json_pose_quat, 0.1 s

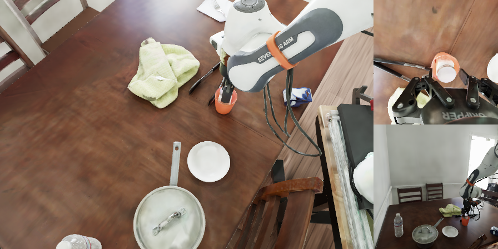R 445 -268 104, 0 0 -100, 15 99 0, 69. Camera 539 233 825, 4 -46 -89, -100 -8 0
{"arm": {"position": [0.445, -0.268, 0.104], "rotation": [0.001, -0.076, -0.997, 0.000], "gripper": 0.069}}

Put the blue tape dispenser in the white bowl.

{"arm": {"position": [0.445, -0.268, 0.120], "rotation": [0.003, -0.075, -0.997, 0.001], "gripper": 0.068}}
